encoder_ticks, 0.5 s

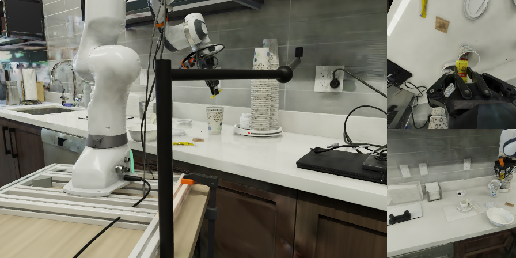R joints -32 3 10 -124 -22 135 57, 529 -263 201, 7 -29 -95, 90 43 -7, 31. Camera -797 -399 283, 97 17 -19, 18 -98 0
1679,2079,2165,641,1798,3589,2697,31

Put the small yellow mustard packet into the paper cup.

1704,2133,2163,639,1592,3686,2964,0
